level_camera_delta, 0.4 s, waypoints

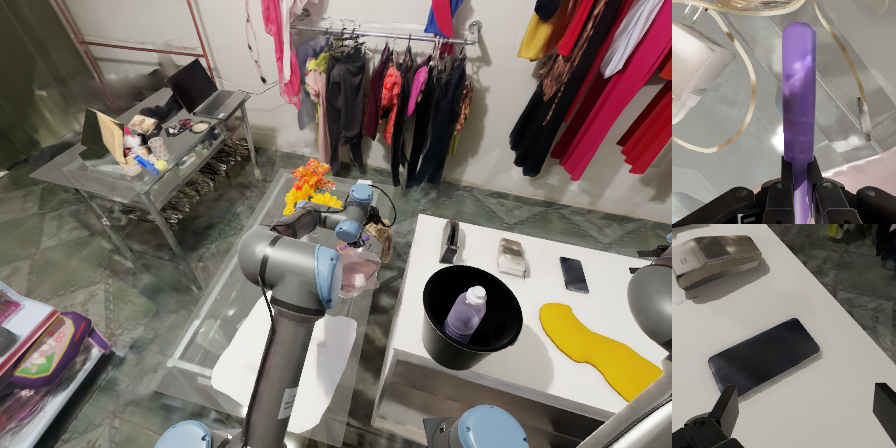R 938 837 617, -51 68 52, 71 0 70, 88. L 54 1003 828, -8 99 11, 55 14 -82, 11. Camera 1035, 0 73 68, 100 0 0

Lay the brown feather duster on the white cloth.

R500500500500500500500 L517424442501500500489
